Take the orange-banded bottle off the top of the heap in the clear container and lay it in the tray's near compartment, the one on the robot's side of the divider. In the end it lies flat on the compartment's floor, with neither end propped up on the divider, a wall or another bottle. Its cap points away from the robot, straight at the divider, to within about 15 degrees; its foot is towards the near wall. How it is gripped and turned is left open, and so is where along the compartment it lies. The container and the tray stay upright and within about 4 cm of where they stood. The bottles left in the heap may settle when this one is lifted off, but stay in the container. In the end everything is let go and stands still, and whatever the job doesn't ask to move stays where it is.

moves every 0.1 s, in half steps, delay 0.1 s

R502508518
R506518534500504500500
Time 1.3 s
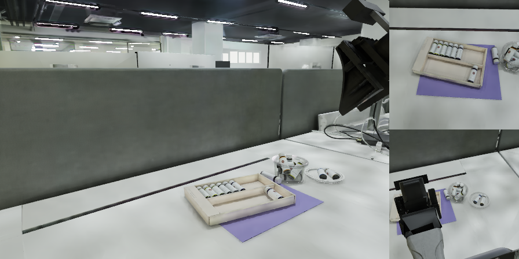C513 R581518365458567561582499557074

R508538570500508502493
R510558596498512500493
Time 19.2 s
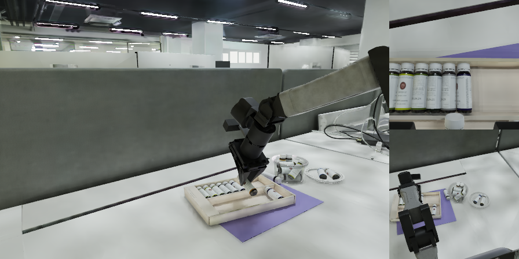C513 R542579415481582554593499536020

R496500499
R496500499
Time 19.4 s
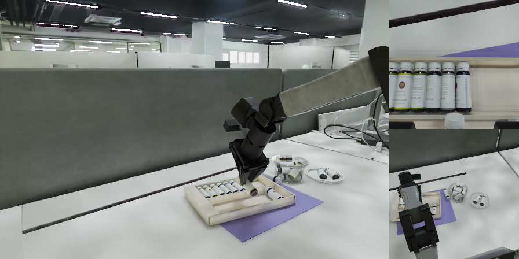C513 R542580415481582554593499536020

R496500499
hold
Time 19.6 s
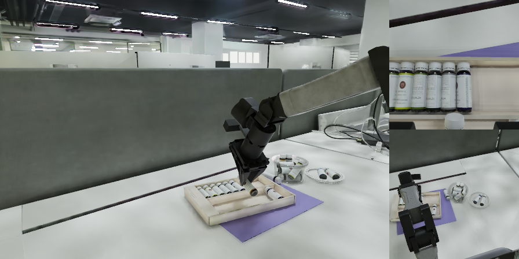C513 R541580415480582553593499536020

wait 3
R505520493497500497490
R509540486494500493490
R514552482492500492490
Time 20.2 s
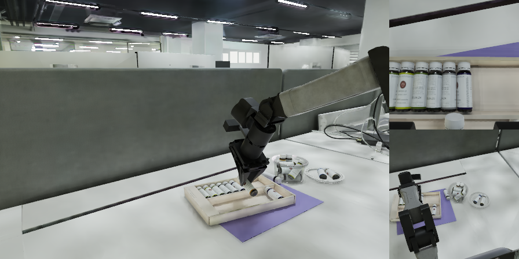C513 R541580415480582553593499536020

R516558480490500492490
R515552484492500492490
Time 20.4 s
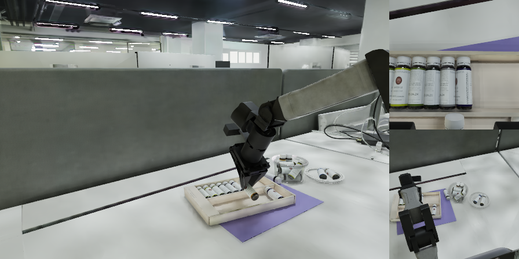C513 R543585413483585550593498536020

R509542488494500493490
R506530492
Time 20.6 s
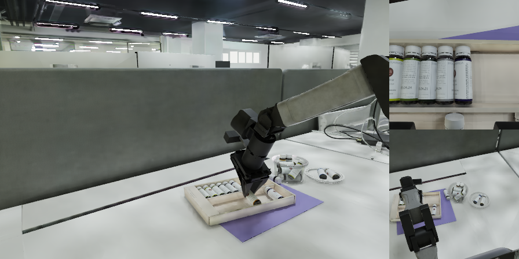C513 R543589413484586549593497536020

R508524492497500497490
R508520492
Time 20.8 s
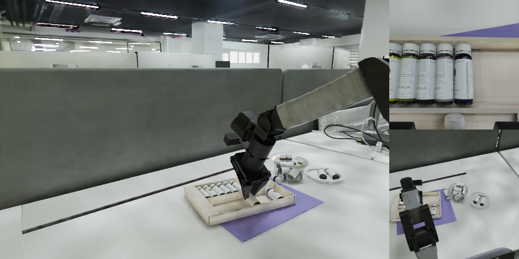C513 R543589413484586549593497536020

R508518492
R508516492
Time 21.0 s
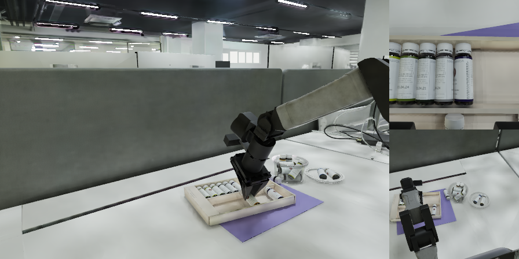C513 R543590413484586549593497536020

R508516492
R506514492
R506514490
R506514490
R508514492
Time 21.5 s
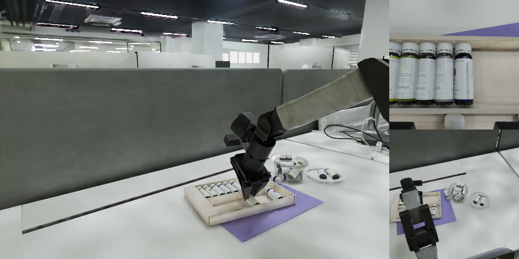C513 R543590413484586549593497536020

R508512492
R508510492495500495490
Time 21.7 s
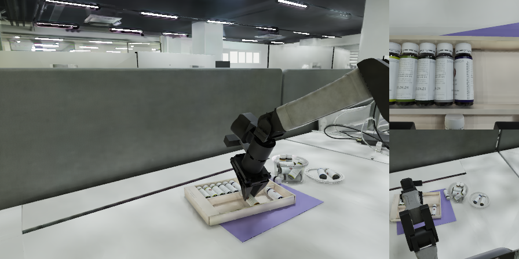C513 R543590413483585549593497536020

R508510490495500495490
R508508492495500495490
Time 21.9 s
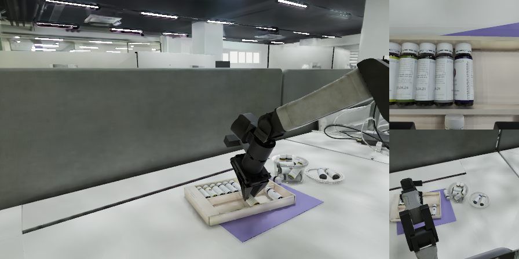C513 R543590413483585549593497536020

R508508492495500495490
R508508492495500497490
R506508492
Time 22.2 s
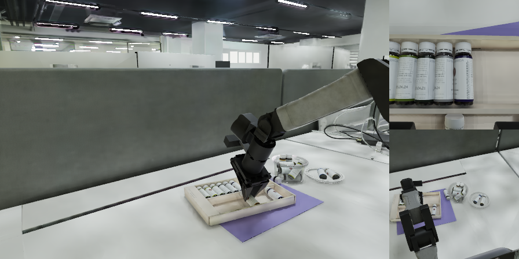C513 R544590413484586549593497536020

R506508492
R505506493
R505506493
R505506493
R505506493
R503506493
R503506495
R503506495
R503506495
R501504496
R501504496
R503504495
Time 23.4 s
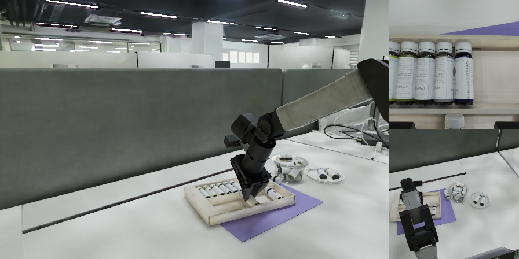C513 R544590413484586549593497536020

R503504495
R503504495
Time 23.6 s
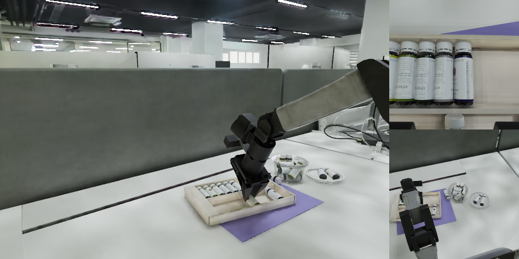C513 R544590413484586549593497536020

R503504497
R503504497
R503504497500500498516
R503504495500500498516
R503504495500500498515
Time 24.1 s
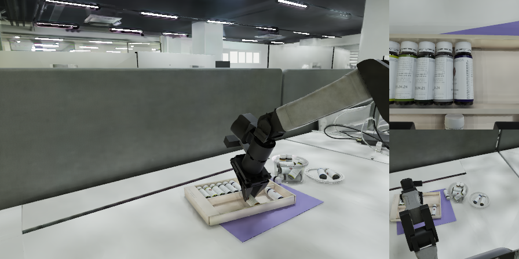C513 R546593410487588545593495536037

R489488515507500505500
R500500500500500500500
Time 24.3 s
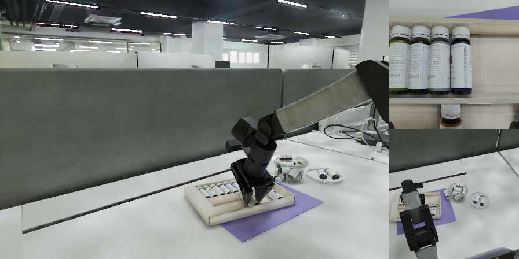C513 R546593410487588545593496536036

R500500500
hold
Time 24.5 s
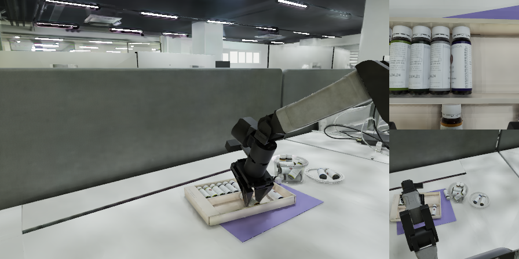C513 R546593410487588545593496536035

hold
R492458510507500505500
R484416520515500511500
R480382527520500516500
R473348535525500519500
